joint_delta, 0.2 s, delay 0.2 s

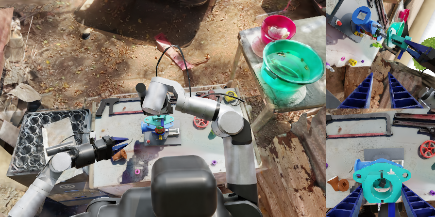R joints -114 -29 74 -71 -94 89 -20, 439 26 290, 25 0 -97, -2 -100 -1, 64. L joints 25 82 20 -128 138 40 51, 315 181 285, 42 -79 -45, 48 -23 85, 30. Camera 18 17 1204, 44 -1 -90, -6 -100 -2

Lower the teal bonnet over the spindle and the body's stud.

R509500506493506492505486 L500500500500500500500501
